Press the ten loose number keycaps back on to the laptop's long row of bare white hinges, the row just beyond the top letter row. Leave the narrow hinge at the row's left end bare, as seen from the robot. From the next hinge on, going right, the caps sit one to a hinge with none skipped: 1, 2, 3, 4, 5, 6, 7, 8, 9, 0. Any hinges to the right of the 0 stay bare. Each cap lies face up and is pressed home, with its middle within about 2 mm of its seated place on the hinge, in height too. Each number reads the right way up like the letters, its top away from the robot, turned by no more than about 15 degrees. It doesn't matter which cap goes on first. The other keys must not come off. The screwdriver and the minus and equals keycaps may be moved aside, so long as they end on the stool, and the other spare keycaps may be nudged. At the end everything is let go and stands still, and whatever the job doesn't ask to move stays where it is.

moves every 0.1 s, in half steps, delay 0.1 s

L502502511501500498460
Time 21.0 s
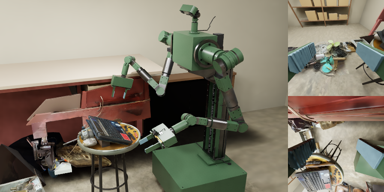C520 R451698785474596490589528536086e530681772 L498693589412535468466500594086e639688641

R499498504 L504506523502500494460
R499498504 L506506547504500489468
L510508567504500482486
L513512594508500477494
L516514614510498472500
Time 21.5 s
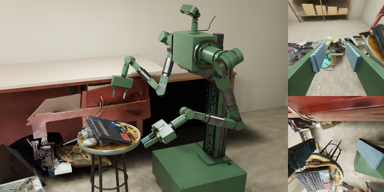C520 R451698785474596490589528536086e531682772 L500695602416546469465500594040e635688650

L516514627513498471500
L517514629513498471500e464486581
L515516629511500470500e466486558
L513516630511500470500
L504520629510500472500
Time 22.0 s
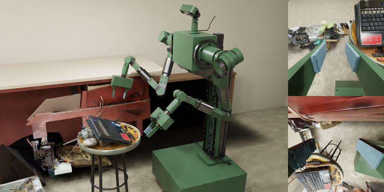C520 R451698785474596490589528536086e531682772 L504698635433570474464499593039e624684674

L500522630510500474500e455486541
L494524630510498474500e452494521
L487526625507500475500
L481528623508500477500
L477530623508500477500e416516467
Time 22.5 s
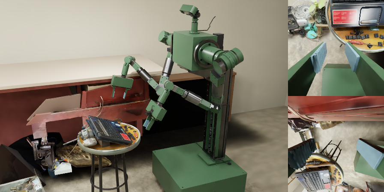C520 R451698785474596490589528536086e531681772 L502706675455588483462499592039e608679687

L470530617507502481500e404516455
L466530611506502483500
L469528591503502486500
L474522571502502488500e417496466
L484514545501500492500e438496471
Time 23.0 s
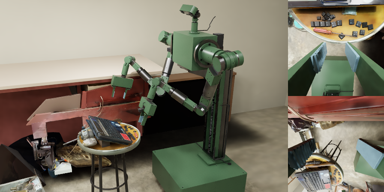C520 R451698785474596490589528536086e531681772 L495713701469594489462498592039e588680681

L488508521
L497506509
L501504503e493502491
L503504499e495502490
L503504497
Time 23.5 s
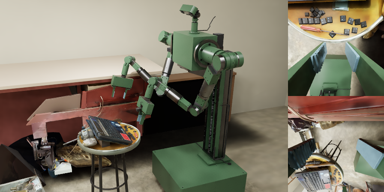C520 R451698785474596490589528536086e531681772 L493714707471595489461499592039e580679678

L503504497
L503504497
hold
hold
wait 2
L494502498502492501491
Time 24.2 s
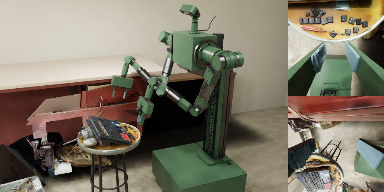C520 R451698785474596490589528536086e531681772 L493714706471595488462500592039e579679677

L489502496502484501491
L478502490501466503500e461492484
L468502484502450505500
L456502480502438507500
L454504479502428507500
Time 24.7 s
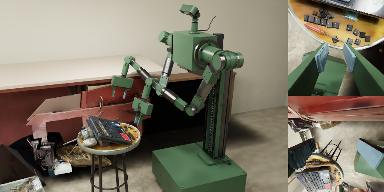C520 R451698785474596490589528536086e531681772 L488716703474595481434496575032e572677675

L460510481500444506500
L469520487501462504500
L483524494501480503500
L496526499
L500514500
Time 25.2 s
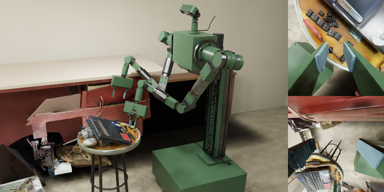C520 R451698785474596490589528536086e531681772 L480721701479594473411493544032e559672670

hold
hold
hold
L497506501
L495514502500498500500
L497516503
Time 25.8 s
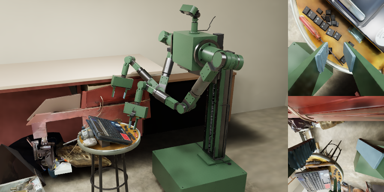C520 R451698785474596490589528536086e531681772 L480723700479594473410493544032e559672670

L497518503
L497516501
L500510500
L497504497
L494502494
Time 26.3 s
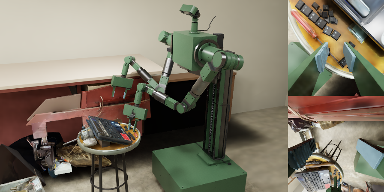C520 R451698785474596490589528536086e531681772 L479725701479594472410492543032e559672670

L490502488
L486502480
L489502483e486498480
L500500500500500500500
L500500500
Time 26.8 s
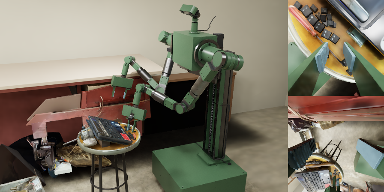C520 R451698785474596490589528536086e531681772 L477725698479594472410492543031e557672668

L499508496
L499504496
hold
hold
L499490502
L501480503
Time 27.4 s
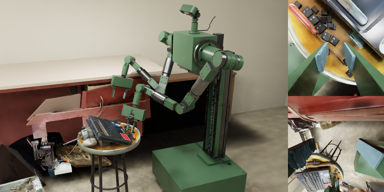C520 R451698785474596490589528536086e531681772 L477726698478594473410492543031e557672668

L511468510502500494500
L521460518503498491500
L532470529504498489500
L540482536505498487500
L530488528503498491500
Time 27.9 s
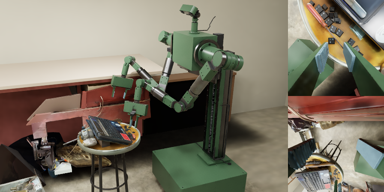C520 R451698785474596490589528536086e531681772 L483719703487596475409498541031e555670669

L517492517502498494500
L506496506
hold
hold
hold
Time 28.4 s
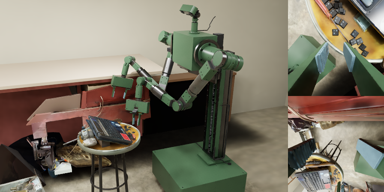C520 R451698785474596490589528536086e531681772 L487718706490597476409501540031e552668668

L498500493500502500495
L495502485497502501495
L488504468492500504500
L485506454490502505500
L485518459492502504500
L489530466493502502500e515512495
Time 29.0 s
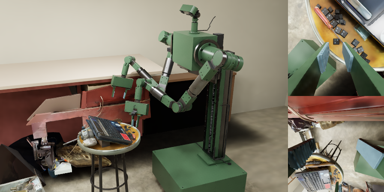C520 R451698785474596490589528536086e531681772 L484719700488595472409501542028e552669665

L494526481e517512506
L501520496
L500512500
hold
hold
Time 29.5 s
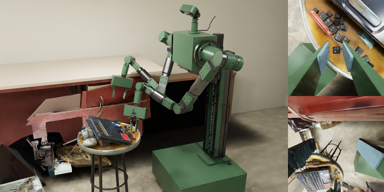C520 R451698785474596490589528536086e531681772 L483723696487594469410501543028e553671664

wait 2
L501506503499498502500
L501512503
L501512503
L501512503
L502510501e514506509
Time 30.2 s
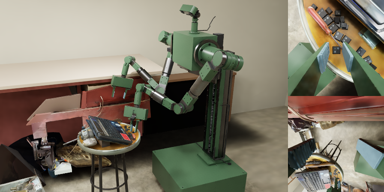C520 R451698785474596490589528536086e531681772 L483725696486594469409500541027e554671664

L502508501e515506512
L501506503
L501504503
L502504501
L502504501
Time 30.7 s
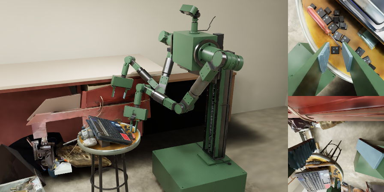C520 R451698785474596490589528536086e531681772 L482726696485594468409499541026e555671666

L501504503
L502504501
hold
hold
L501504503
hold
L502504501
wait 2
L502508501
L502510501
L502510501
L501508503
L501508503
L502508501
L500508500
L501508503
L501508503
L502508501
L502508501
L501508503
L501508503
L502508501
L502508501
L501508503
L502498501
L500486500
L502484501505502498500
L502484501507500498500
L500492500510500497500
L498500499513500494500
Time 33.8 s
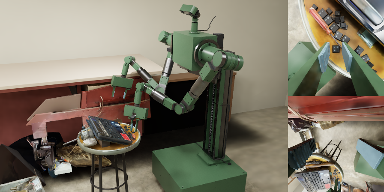C520 R451698785474596490589528536086e531681772 L483724696487595472409500542026e555672665

L498502499508500495500
hold
hold
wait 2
L500504500
L500510500
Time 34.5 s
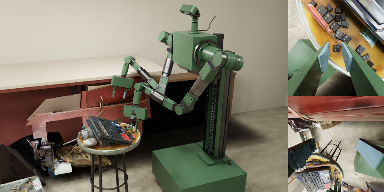C520 R451698785474596490589528536086e531681772 L483724696490597477409500542026e555672665

L500510500
L500510500
L500510500
L500508500
L500504500
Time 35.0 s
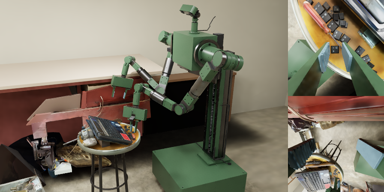C520 R451698785474596490589528536086e531681772 L482726697489597477409500542026e555672664

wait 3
L501492498499500502495
L500482500499500502495
L500484500503500499500
L500488500506500496500
L500494500510500495500
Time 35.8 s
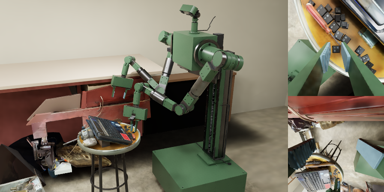C520 R451698785474596490589528536086e531681772 L483724696491597479409500542022e555672664

L497500501513500494500
L499502502508498496500e489498483
L500500500e492498487
hold
hold
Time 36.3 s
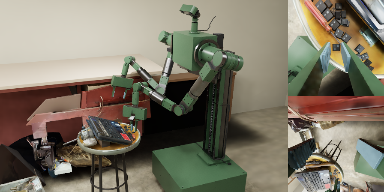C520 R451698785474596490589528536086e531681772 L483724697493599485409500541022e554672662

hold
L500506500
L501512498500502500500
L501510498
L501510498
L500510500
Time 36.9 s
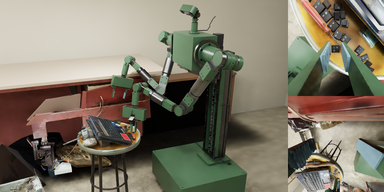C520 R451698785474596490589528536086e531681772 L482726696492599485409499542022e554672661

L500510500e491498488
L500504500e491498488
hold
hold
hold
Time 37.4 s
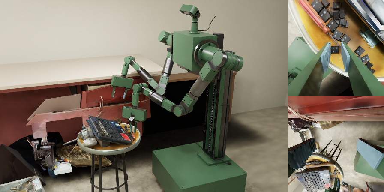C520 R451698785474596490589528536086e531681772 L482726696492598485409499542021e553672659

L500492500500500500505
L500484500500500500505
L500480500500504500500
L500480500500506500500
L500490500499520502500
L497498501499536504500
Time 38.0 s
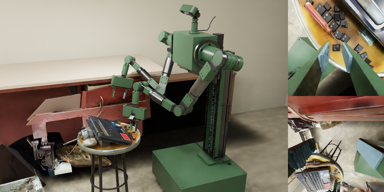C520 R451698785474596490589528536086e531681772 L483723696492599485412500547026e553672658

L497500501498552506500
L498500499497566508500
L498502499495572509500
L498502499495576509500e528524463
L496500499497576509500e536526471
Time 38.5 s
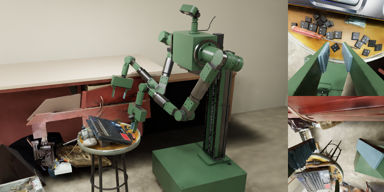C520 R451698785474596490589528536086e531681772 L482723697477597491453497588026e554675646

L501502503498574510500
L500502500497574508500
L498502499497574508500e518510457
L497502497497560508500e528516482
L502502501498546506500
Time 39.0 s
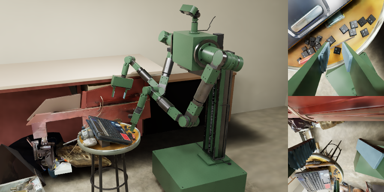C520 R451698785474596490589528536086e531681772 L481722697469595509524499597026e559679634

L500504500499530504500
L499506497499514502500e524514517
Le526516528
L504502501
hold
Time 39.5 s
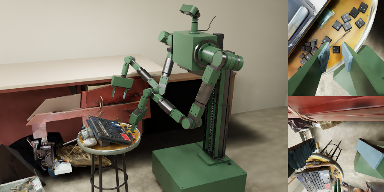C520 R451698785474596490589528536086e531681772 L482724698469594515543500590026e563681634

hold
hold
hold
hold
hold
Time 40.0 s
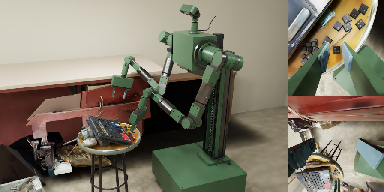C520 R451698785474596490589528536086e531681772 L481723698469594515543500590026e563681635

L501506503
L505512504
L505512504e531516537
L504512501e536518547
L505512504
L501510503
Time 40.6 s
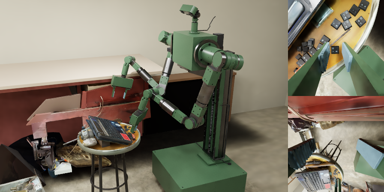C520 R451698785474596490589528536086e531681772 L482726698469594515543500590026e568683640

L500506500e512504519
Le510504519
hold
hold
hold
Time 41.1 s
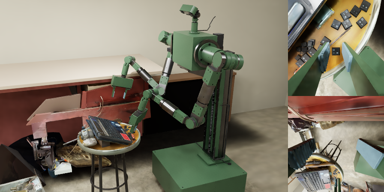C520 R451698785474596490589528536086e531681772 L481726698468594515543500590026e569684643

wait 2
L502490501500500500495
L502480501501500498495
L498484499501492498500
L498490499501484498500e512502538
L500496500503466492500e514500560
L500500500507448488500
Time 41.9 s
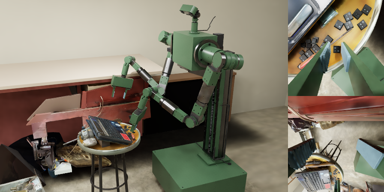C520 R451698785474596490589528536086e531681772 L482724697470595512533499595022e569684647

L499498502508432484500
L501498503507420481500
L501496503507418481500e475474557
L501496503507416481500e467472539
L498498499507418481500
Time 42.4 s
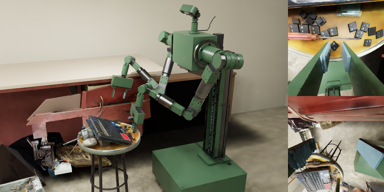C520 R451698785474596490589528536086e531681772 L483725698483598501461492592022e568679665

L497496501507418481500
L499496502506430483500
L496496499505442487500e459484479
L498498499503462492500e472490477
L498500499501482496500
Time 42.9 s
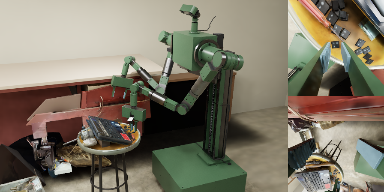C520 R451698785474596490589528536086e531681772 L483724698499600500411499545022e559673668

L498500499501492498500
Le495500492
Le495500490
hold
hold
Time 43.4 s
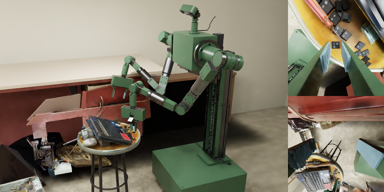C520 R451698785474596490589528536086e531681772 L483724698500600501409500542022e557672666

hold
L500490500500500500508
L500482500500500500508
L503470503499508502500e483498470
L507458505496514505500e478498460
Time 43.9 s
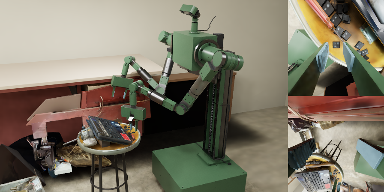C520 R451698785474596490589528536086e531681772 L484722698500600500410500543030e557672665

L514472507490532511500
L521490514486548514500
L527496518483558517500
L532498522480564520500
L529500519482554519500
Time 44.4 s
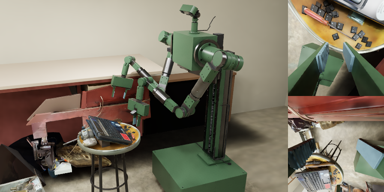C520 R451698785474596490589528536086e531681772 L488716702485598491435497576030e557675657

L523500513486544514500
L514500507490530509500e538520514
L510500508494518506500e538518524
L506502506497508501500
hold
